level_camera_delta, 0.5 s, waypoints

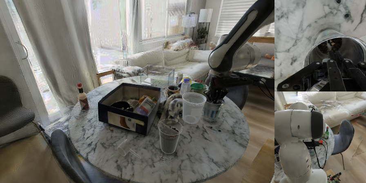R 386 418 644, 0 100 0, -98 0 -21, 8. Camera 510, -1 46 89, 100 3 0

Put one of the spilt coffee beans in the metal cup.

R500498499500500500514
